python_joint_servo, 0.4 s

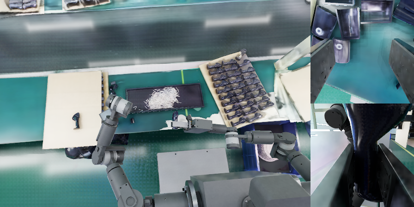R joints 138 -94 -1 78 56 18 -97, 322 186 194, 14 97 19, 2 19 -98, 17. L joints 31 64 -52 -79 -49 119 -56, 408 479 33, -4 5 -100, 45 -89 -7, 50. Camera 168 293 1139, 27 -2 -96, -8 -100 0
right.servo_j([2.415, -1.634, -0.012, 1.359, 0.971, 0.306, -1.688])
right.gripper.move(0.017)
left.servo_j([0.548, 1.118, -0.913, -1.372, -0.862, 2.078, -0.978])
left.gripper.move(0.050)

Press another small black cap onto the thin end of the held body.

right.gripper.move(0.000)
left.servo_j([0.511, 1.300, -0.716, -1.310, -0.654, 2.294, -0.953])
left.gripper.move(0.049)
